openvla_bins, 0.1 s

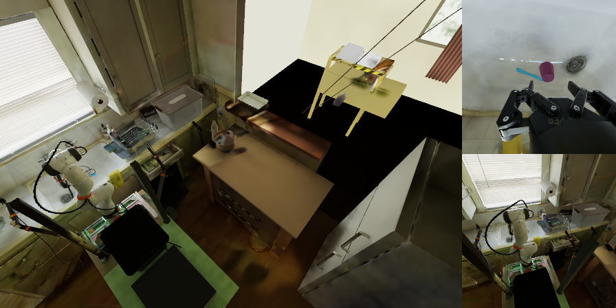R -1412 226 1948, -30 43 85, -57 63 -52, 84. Camera 1649, 0 -64 -77

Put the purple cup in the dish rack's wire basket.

124 133 137 128 125 127 255
